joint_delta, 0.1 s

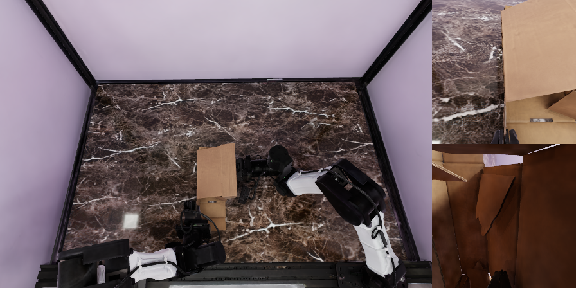R joints 43 137 66 65 -54 -95, 321 37 84, -5 100 -5, -2 5 100, 2. L joints -79 107 36 9 -61 -64, 204 126 40, 90 -6 -43, -1 -99 11, 2. Camera 40 58 908, 42 0 -91, -1 -100 -1

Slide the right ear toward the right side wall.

R505481512434490486499 L496511516476489500499
